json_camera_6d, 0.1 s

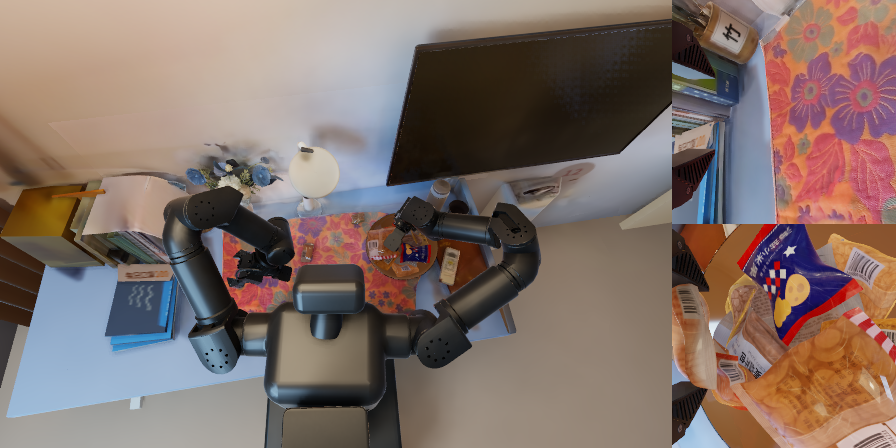R 297 5 1312, 33 16 93, -77 -53 36, 83. L -346 151 1175, -62 6 78, -22 94 -25, 67. Camera 1282, -1 -47 -88
{"right": {"position": [0.297, 0.005, 1.312], "rotation": [-0.551, 0.833, 0.053, -0.767, -0.530, 0.361], "gripper": 0.083}, "left": {"position": [-0.346, 0.151, 1.175], "rotation": [0.753, 0.324, 0.573, -0.216, 0.944, -0.249], "gripper": 0.067}}

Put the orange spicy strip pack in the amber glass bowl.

{"right": {"position": [0.321, 0.034, 1.300], "rotation": [-0.659, 0.752, 0.019, -0.686, -0.611, 0.396], "gripper": 0.080}, "left": {"position": [-0.346, 0.151, 1.175], "rotation": [0.753, 0.324, 0.573, -0.216, 0.944, -0.250], "gripper": 0.069}}
